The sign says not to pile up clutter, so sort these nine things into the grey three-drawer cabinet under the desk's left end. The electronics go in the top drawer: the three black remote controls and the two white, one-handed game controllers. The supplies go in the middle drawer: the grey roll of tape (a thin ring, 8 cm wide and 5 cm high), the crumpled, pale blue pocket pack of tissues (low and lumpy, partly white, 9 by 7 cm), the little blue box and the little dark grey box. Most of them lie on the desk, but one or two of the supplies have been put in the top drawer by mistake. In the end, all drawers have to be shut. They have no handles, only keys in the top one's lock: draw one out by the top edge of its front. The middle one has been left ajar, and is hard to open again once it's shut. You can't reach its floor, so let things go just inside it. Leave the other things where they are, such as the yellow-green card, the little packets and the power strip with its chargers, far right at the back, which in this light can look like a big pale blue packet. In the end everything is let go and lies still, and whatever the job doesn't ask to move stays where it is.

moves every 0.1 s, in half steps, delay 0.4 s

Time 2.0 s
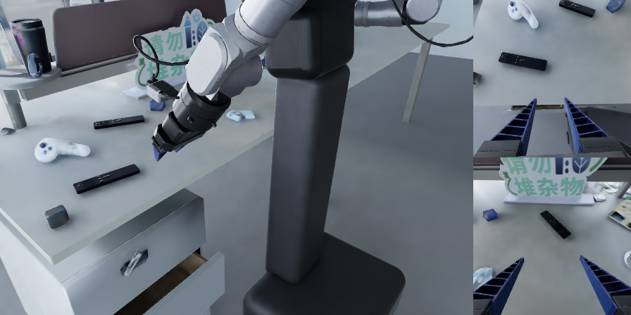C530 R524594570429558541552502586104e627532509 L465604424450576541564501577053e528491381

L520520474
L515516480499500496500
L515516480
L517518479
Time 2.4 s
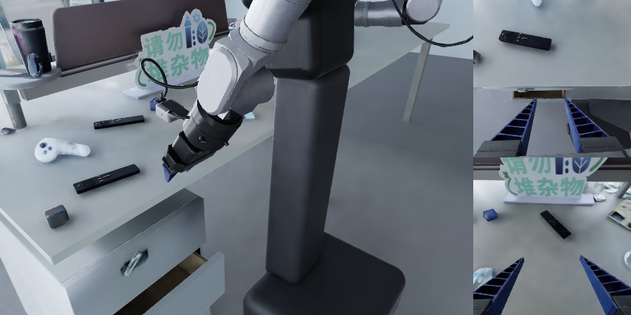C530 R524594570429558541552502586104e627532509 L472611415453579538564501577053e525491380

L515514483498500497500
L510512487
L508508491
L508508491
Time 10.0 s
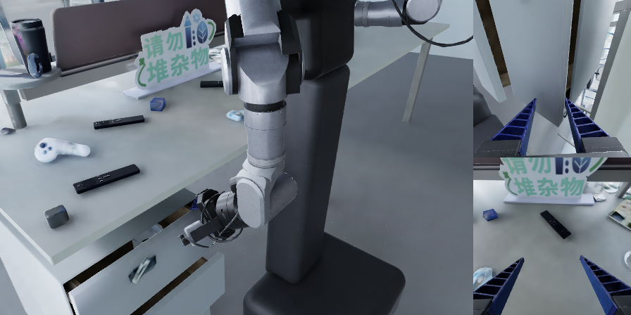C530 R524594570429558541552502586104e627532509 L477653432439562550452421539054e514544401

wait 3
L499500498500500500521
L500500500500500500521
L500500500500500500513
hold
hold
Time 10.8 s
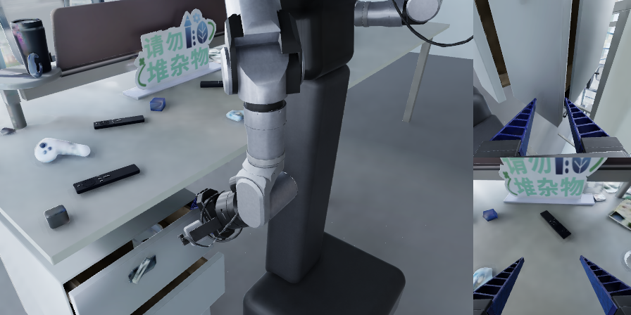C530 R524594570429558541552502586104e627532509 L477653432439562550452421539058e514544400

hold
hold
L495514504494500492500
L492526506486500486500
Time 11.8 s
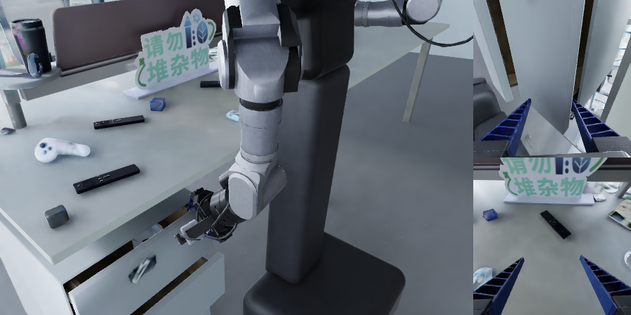C530 R524594570429558541552502586104e627532509 L478657431447573543444432547075e513539396

L557496453481498482500
L557496453482498484500
L560496453482498484500
L555496457483496485500
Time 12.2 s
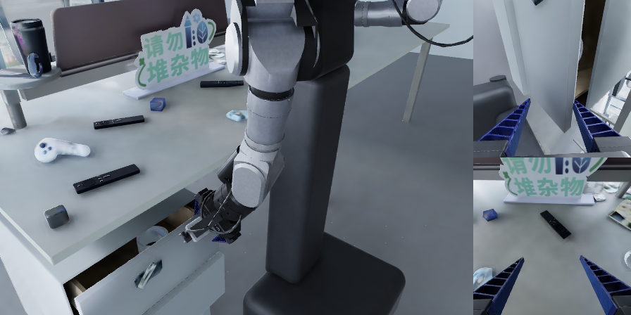C530 R524594570429558541552502586104e627532509 L485657424456584532437445555076e519532391

L557496456487498487500
L560496453490498490500
L555498457490500490500
L560498453490498490500
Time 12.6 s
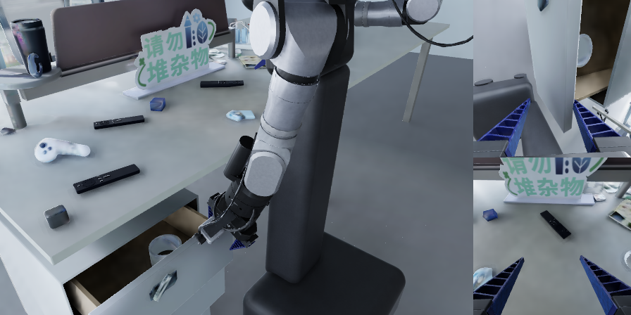C530 R524594570429558541552502586104e627532509 L496656415465591521432460561076e528526390

L563498451489498489500
L558498454490500490500
L560498453490498490500
L564496452491498489500
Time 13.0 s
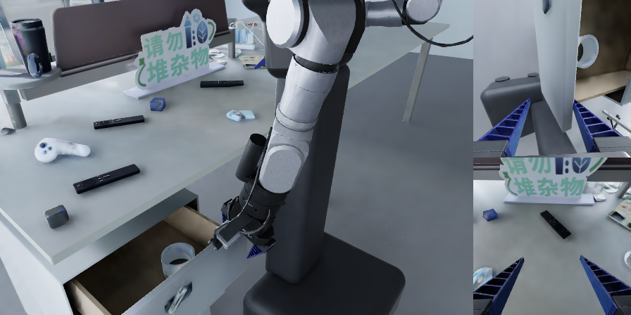C530 R524594570429558541552502586104e627532509 L504655408469594515429467562076e533523390

L559496456491500489500
L563496453490500487500
L563496451490498487500
L547498466493500491500
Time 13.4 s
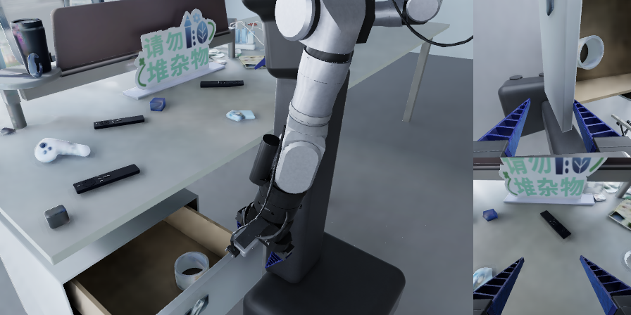C530 R524594570429558541552502586104e627532509 L514654400474596509427474563076e535520390

L539498472497500492500
L533498477
L513458487494506499500
L496418498490510500500e580418524
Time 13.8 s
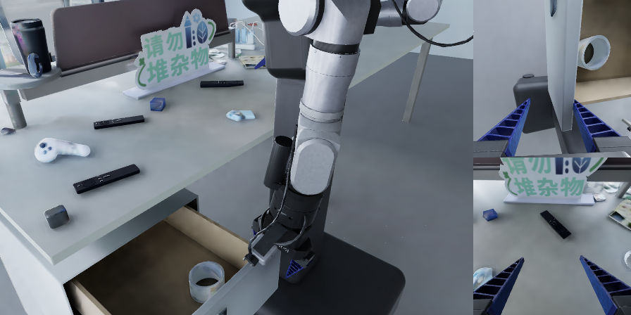C530 R524594570429558541552502586104e627532509 L526654390482598503425485564076e537517390

L462428504491508505500
L431458506491508507500
L437476507492508506500e535498528
L437480504494506505500
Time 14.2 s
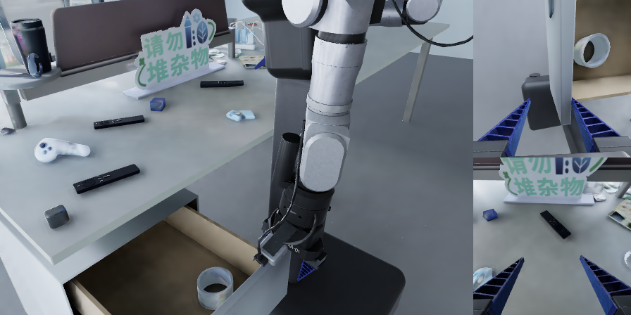C530 R524594570429558541552502586104e627532509 L529648388484599501427487567076e539514390

L431482503494508505500
L434484506495508507500
L435484508495506504500
L431482506495508504500
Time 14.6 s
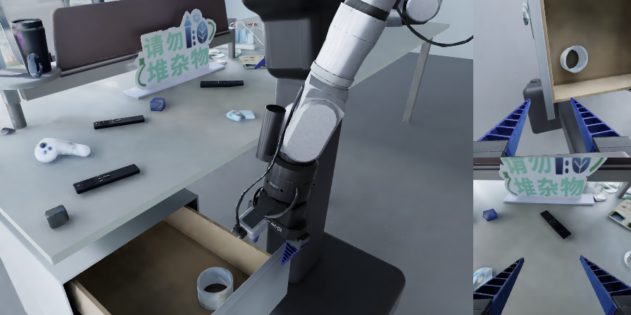C530 R524594570429558541552502586104e627532509 L519640389481598496431490572076e549507395

L432484508495508507500
L437486507494508505500
L435484508495506504500
L435484508497506505500e478510485
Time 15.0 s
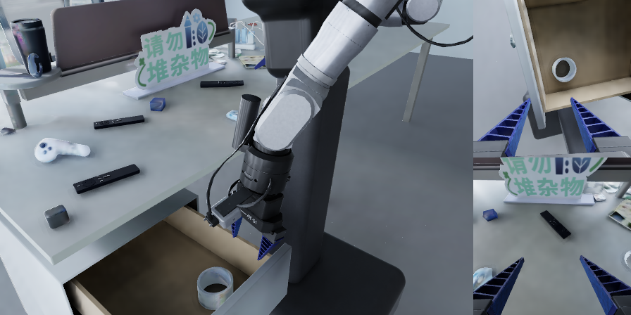C530 R524594570429558541552502586104e627532509 L506636389479597493436492576076e550509397

L461492505497504502500e480502485
L471494505497506502500
L472494507
L468492505498504501500
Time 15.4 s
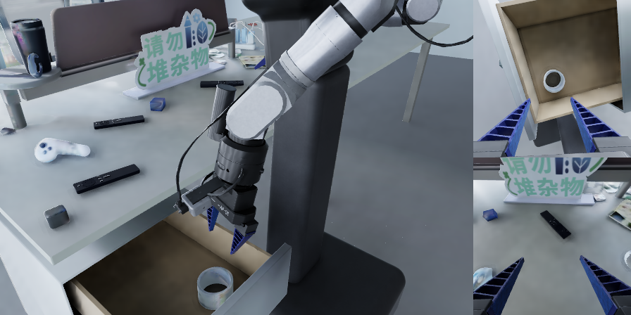C530 R524594570429558541552502586104e627532509 L492633390475596489440493580076e548512396

L472494504
L477496503498502501500
L483496501
L486496501498502501500
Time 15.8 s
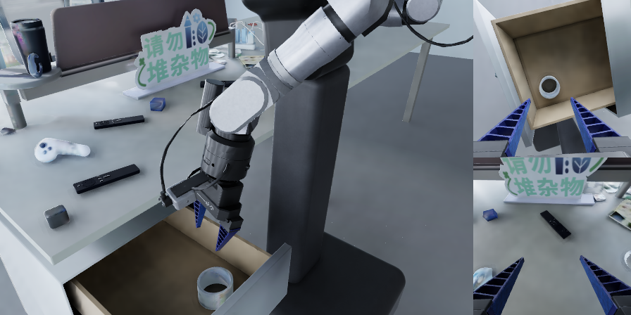C530 R524594570429558541552502586104e627532509 L487631390474596488442494581076e546512394

L487496503
L485498504500502503500
L484498502
L488498501498502501500e490498490
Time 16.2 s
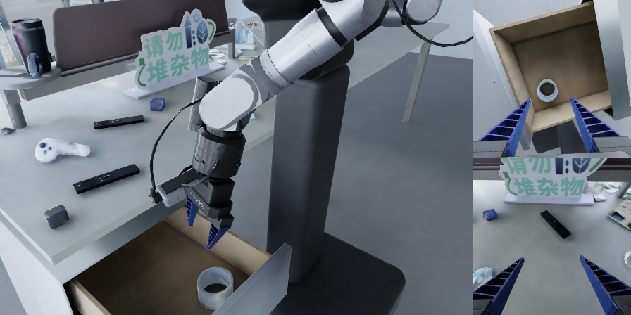C530 R524594570429558541552502586104e627532509 L483631390474596488443495582076e544513393

L496498501e491496492
L501500504
hold
hold
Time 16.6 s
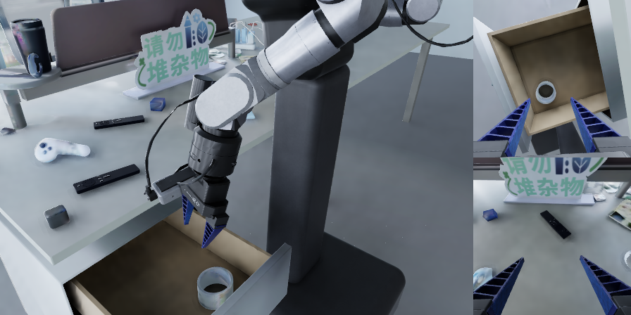C530 R524594570429558541552502586104e627532509 L481630390472595487444495583076e544514393

hold
R477506516497488492466 L502524509503494495470
R451512531493476485466 L504546515507488487470
R459500532498484491479 L501534512505492491482
R461502531498484491500 L502534509504492492500
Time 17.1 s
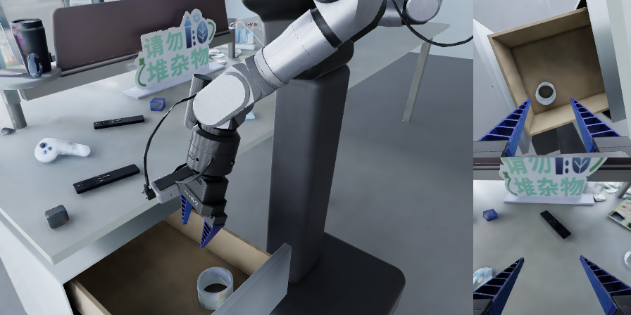C530 R524594570429558541552502586104e626534513 L481630391472595487444495583076e542515392

R454514531495476484500 L508548514507486487500
R462502532501484492500 L503534513505492491500
R461504531500484490500 L502534509504492492500
R452514533495478484500 L507546512507486487500
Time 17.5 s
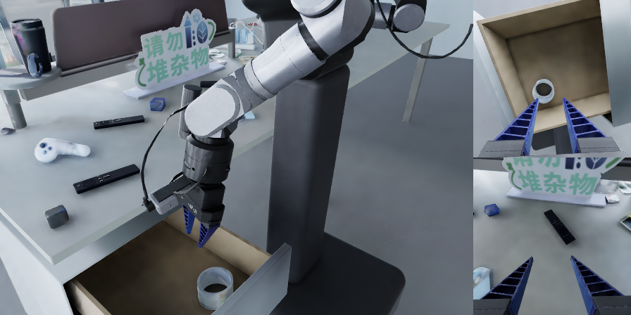C530 R517597574430566528540503592071e623541529 L482637393480597489438496579046e537519391

R461502531501484492500 L503532513505490491500
R462506530501484489500 L503534510504492492500
R452516530496476482500 L507548515509488488500
R461504531500484490500 L503534513507492492500
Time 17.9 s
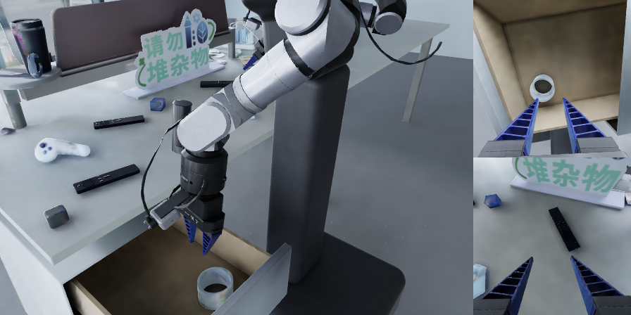C530 R507599580434573516526502597071e615545548 L483646396489599493432498573046e532525392

R469506525500486490500 L502528506505492493500
R465512520500482487500 L505534509507490492500
R461506531501484489500 L502534509507492492500
R480506513499492493500 L502520506503496495500
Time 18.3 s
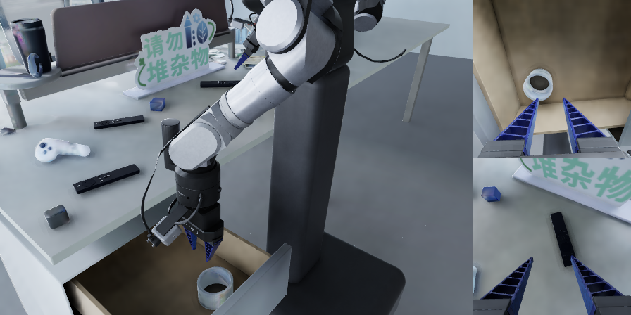C530 R500600585438578509515501599071e604545564 L483652398495600496427499569046e527531393

R484506512501494494500 L501508502
R483508511499490493500
R480504513501490494500
R486504511501494494500
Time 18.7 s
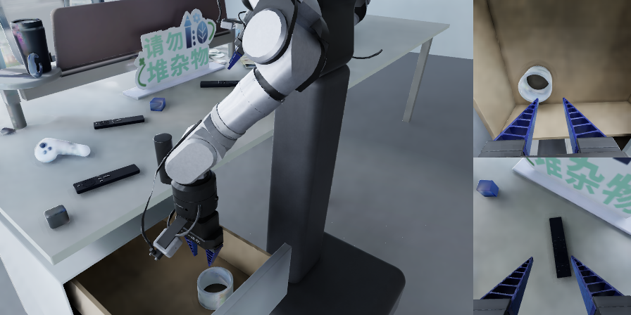C530 R494601590443582502505501600071e594544572 L484658399500600500424500564046e522534394

R488504507501496494500
R489502506500496497500
R491502505500494497500
R491504505499494496500
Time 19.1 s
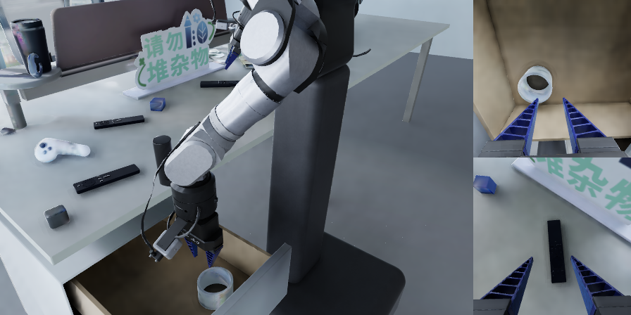C530 R491603592447584499499500600071e589543576 L484658399500600500423500564046e522535394

R489504506
R492502503
hold
hold
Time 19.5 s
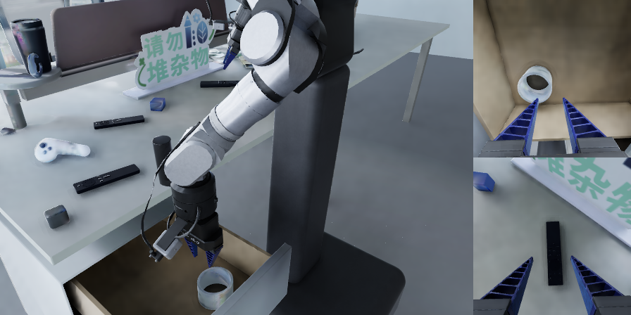C530 R489603594449586497495500600071e585542578 L484658400500600500423500564046e522535394

hold
hold
hold
hold
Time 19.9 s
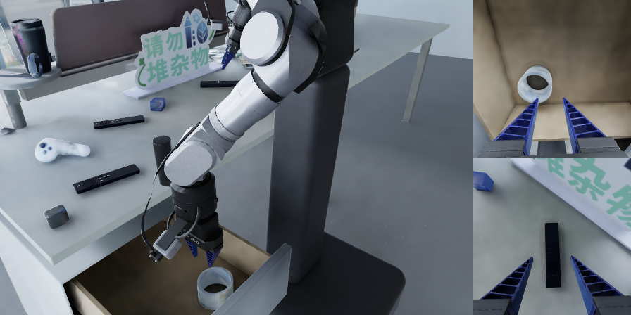C530 R488603594450586497495500600071e583542578 L484658400500600500423500564046e521536394

R493528501502498499500 L498526501
R488550501 L498546501
R490554500 L500548503
R494530502 L500528500
R498524501 L500522500
R498526501 L500524500500498500500
R501528502 L501524502
R503524500 L500520503
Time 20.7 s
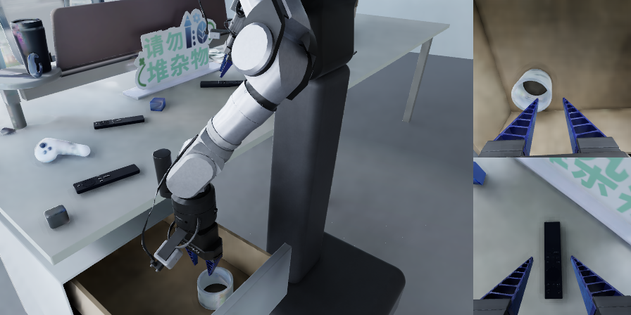C530 R486612594450587497494500600071e580544576 L484666400500600500423500564046e518540397

R503520500 L500516503
R503516500 L501514502
R501514502 L500512500
R501512502 L500512500
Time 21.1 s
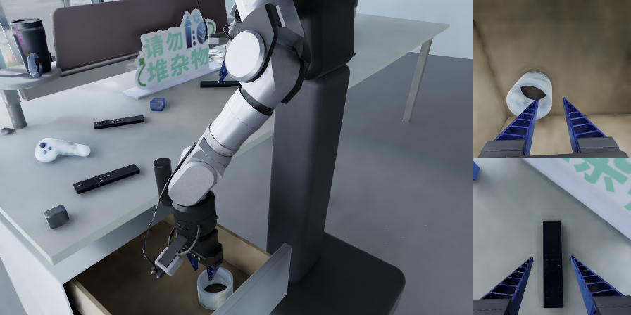C530 R485617594450586497494500600071e579545575 L484671400500600500423500564046e515543400

R503512500 L500510500
R501512502 L501510502
R502510499 L500506503
R502504499
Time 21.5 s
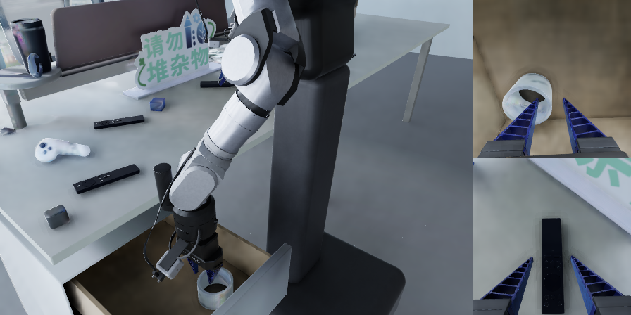C530 R485619594450587497494500600071e579546575 L484673400500600500423500564046e514545401

hold
hold
hold
hold
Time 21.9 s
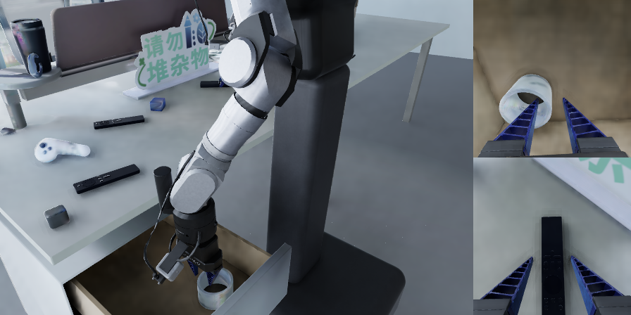C530 R485621594450587497494500600071e578546574 L484674400500600500423500564046e513546402

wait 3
R501500502500500500460 L500500500500500500460
R501500502500500500460 L500500500500500500460
R500500500500500500460 L500500500500500500467
R500500500500500500462 L500500500500500500487
R500500500500498500463 L500500500500500500492
R500500500500498500463 L500500500500500500492
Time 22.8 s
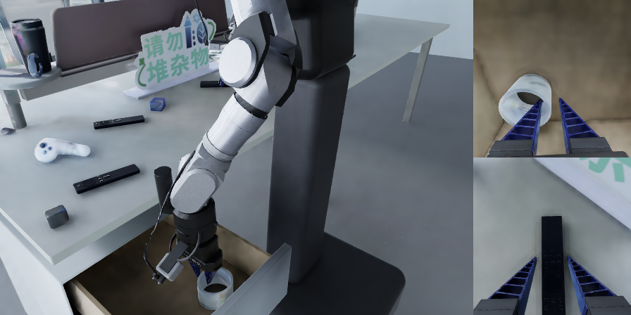C530 R486621594450587497494500600048e578546574 L484674400500600500423500564023e513546402

L500500500500500500492
hold
hold
hold
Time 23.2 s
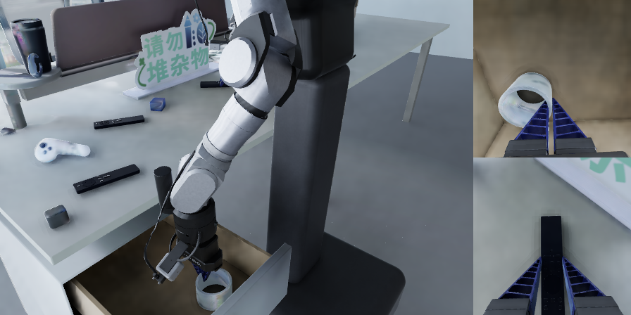C530 R486621594450587497493500600038e579546574 L484674400500600500423500564008e514545401

hold
R498470501 L499452498
R500440500 L499406498
R490424490 L490382490
R488428481 L482382496
R486448473 L479398493
R488466471 L481418495
R490476467 L483426495
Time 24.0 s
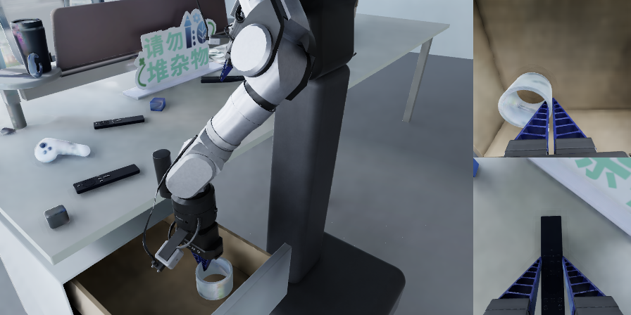C530 R486614594451587497493500600038e579545576 L484663400501600500422501563008e519538396

R493486475 L489450496
R492492473 L488450494
R491496466 L486438496
R489496457 L479426493
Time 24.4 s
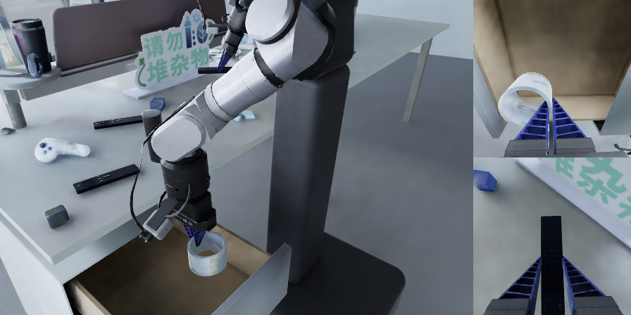C530 R484605589451587497493500600038e580544577 L481643399501600500423500564008e524526389

R492496471 L488450497
R492498471 L485452507e505478493
R491500466 L481442518
R489500457 L473432521
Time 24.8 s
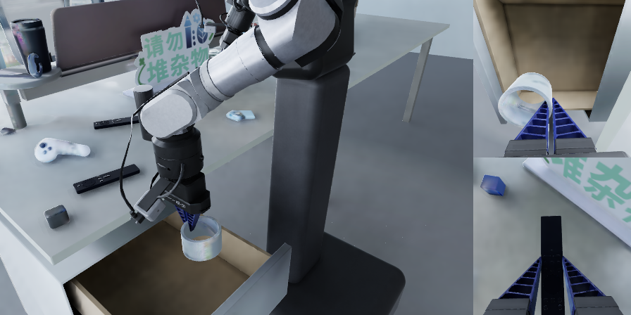C530 R482603582450587497493499600038e578545575 L478630399501600500423500563008e524518385

R495500471 L481456512
R492500468 L481464525
R492500461 L477460541
R490498455 L472460545
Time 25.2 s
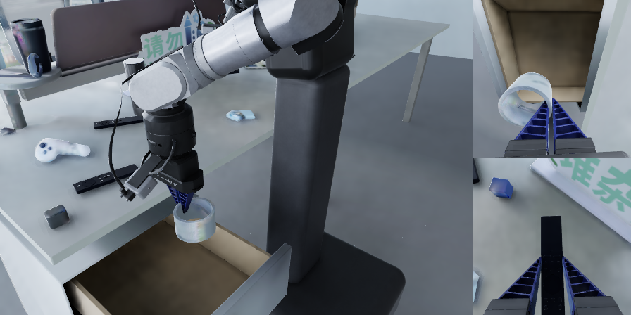C530 R481603576450587497493499600038e577547573 L474619402501600500423500563008e524514383

R489498457 L471468551
R488500456 L471474561
R489498457 L470478559
R489498457 L473482559
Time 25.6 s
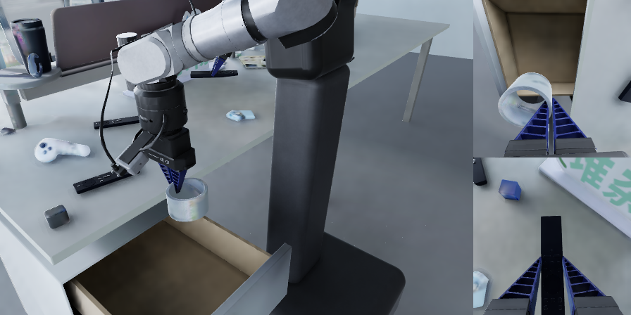C530 R480603570450587497493499600038e575549571 L471613407501600500422501563008e521512382

R487498454 L473484562
R488498456 L474486561
R488496459 L474488561
R488496456 L472490565
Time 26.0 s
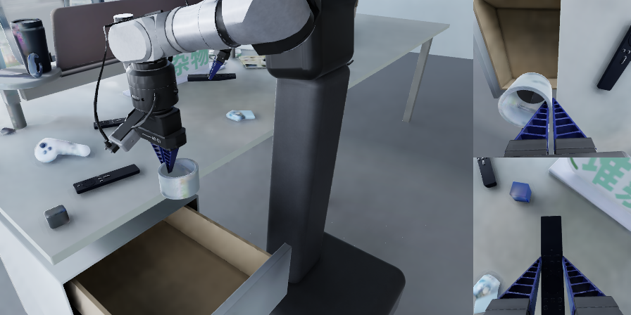C530 R478604562451587497493500600038e573551568 L465608418501600500422501563008e514516381

R489496457 L473490562
R489500457 L474492561
R487504457 L471494563
R489506457 L473496559
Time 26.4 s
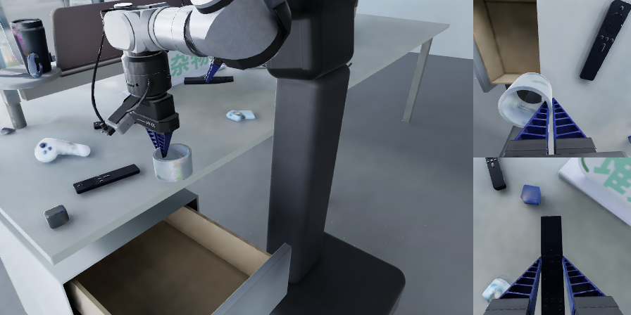C530 R475604553451587497493500600038e569553563 L460605432501600500422501563008e501523384

R492514463 L473496559
R493524465 L471498563e424506532
R494526467e489500496 L471498561e424496529
R497532477e494498502 L475508555
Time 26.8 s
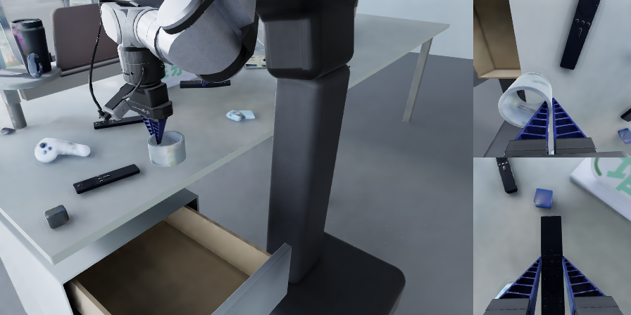C530 R473604546450587497493500600038e567555560 L455604443501600500423500563008e490529389

R496536488 L478516556
R498536491 L477518551
R501522492 L486510531e462492520
R501518494 L493518513e474484505
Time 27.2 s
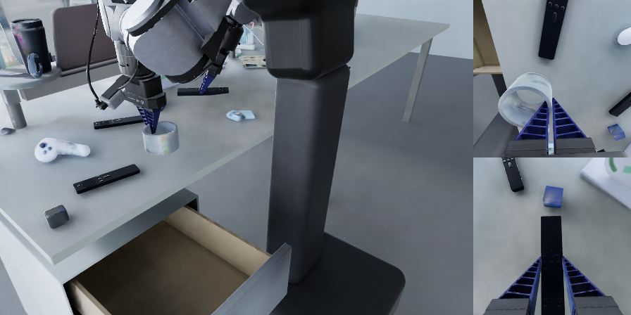C530 R472609539450587497493500600038e565556557 L450604456500600500423500563008e477531395

R499518496e497496510 L495528504
R500520497e497494512 L498530504
R500514500 L498522504
R499510498 L498518504
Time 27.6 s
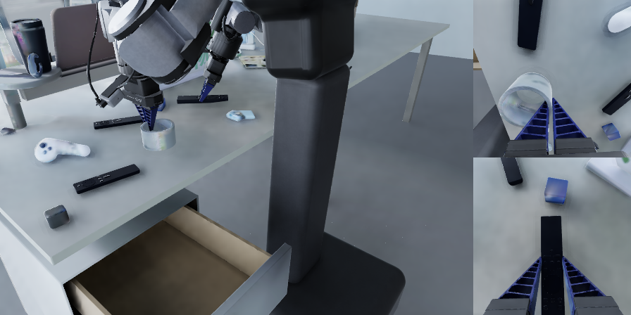C530 R471615538450587497493499600038e565556557 L446607464500600500423500563008e469534402

R499510498 L498514504
R500508500 L498512504e491494502
R500506497 L497512502e490492500
R500508497e495496509 L497510500
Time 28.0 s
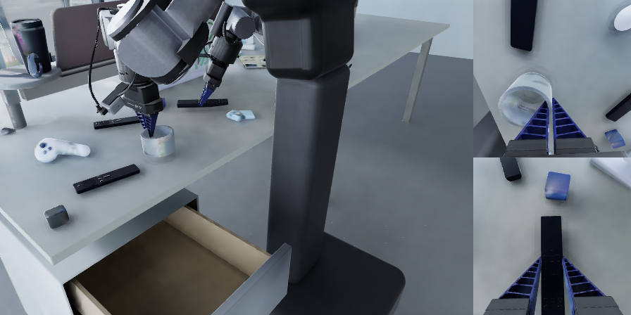C530 R471618538450587497493500600038e565555558 L446612465500600500423500563008e468535404

R500508497e494494512 L499510498
R500504500 L497508500
L500506500
hold
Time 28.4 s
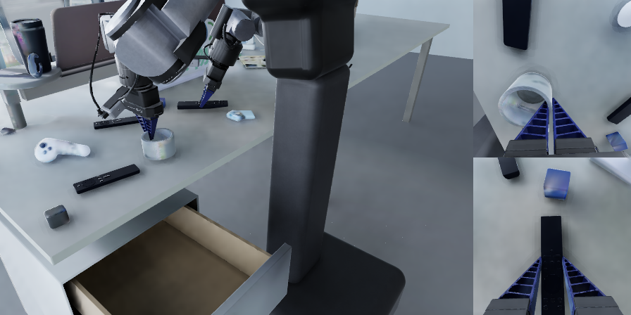C530 R472620537450587497493500600038e565555558 L445615466500600500423500564008e468535404

hold
hold
R499500498500500500515 L500500500498500501534
R499500498500500500515 L500500500498500501534
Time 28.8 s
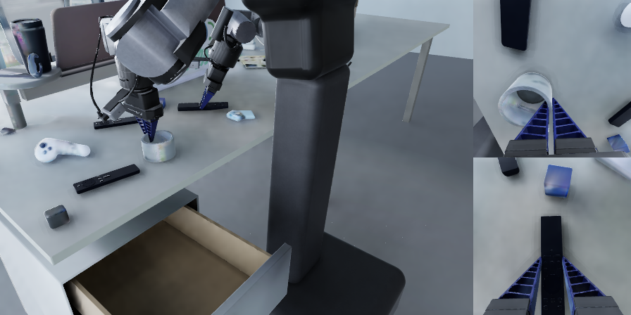C530 R472621537450587497493500600038e565555559 L445616466500600500423500563008e468535405

R500500500500500500513 L501498502500500500526
L500498500500500500507
hold
hold
hold
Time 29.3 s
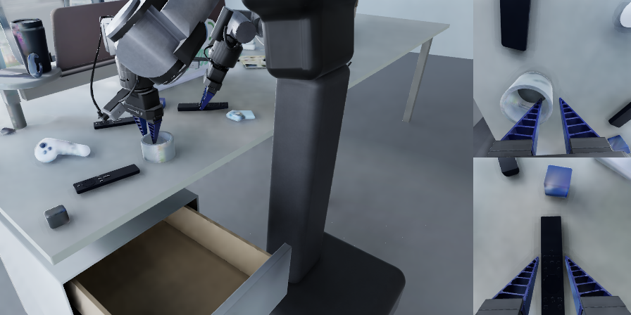C530 R472621538450587497493500600051e565555559 L445616466500600500423500564040e467535405

R500452500 L501470504
R500406500500500497500 L503440510
R499398511500500497500 L502444522503506500500
R510418520500498497500 L505464526504510499500
R517432525501498494500 L509476524503510498500
R528454536501498494500 L509482528505514496500e472480509
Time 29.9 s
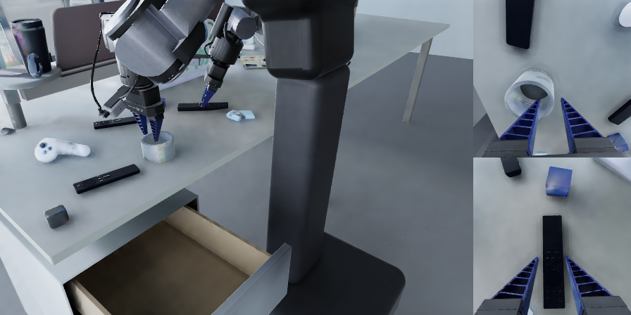C530 R473612537452588497493500600051e564554561 L446610467500600499423501563040e466534405

R538472549501498494500 L510490533505518496500e470480513
R543488548502500493500 L509494528503516498500
R543492545501500494500 L512498529505514496500
R551498549501498494500e543472542 L512500531505516493500
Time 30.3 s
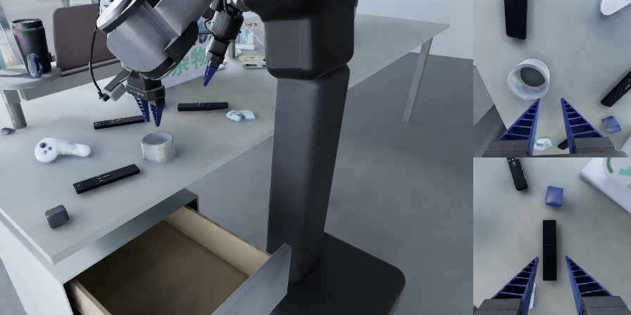C530 R476598541455589495491500600051e562550566 L448604472503600502428500569040e463533407

R547500550502500493500e542470543 L512502531505514493500e480496520
R544498547502498493500 L511500530503514495500e479494522
R547496550501498494500 L511500530502518496500
R544498549501500494500 L511502530503516495500
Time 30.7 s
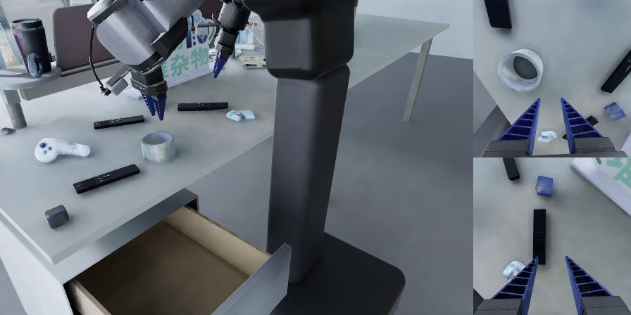C530 R485597550460591495490500599051e568547572 L450603478505600505435500576040e459531410

R544500547501500494500 L513502530503514495500
R548500549501498494500 L512502531503516495500
R546500548502498493500e541464526 L513500530502516493500e483496526
R546498548502500493500e540462525 L512500529502514493500e481494528
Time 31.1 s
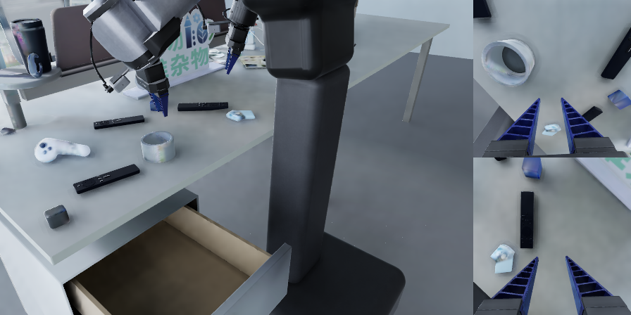C530 R495597561465594496488500599051e577541579 L452603485510599507445500584040e455532415

R550500550502498493500 L509500531503516495500
R547500547 L509502528503514495500
R546500548501500494500 L512502529502514493500
R551500552501500492500 L513502530501516494500
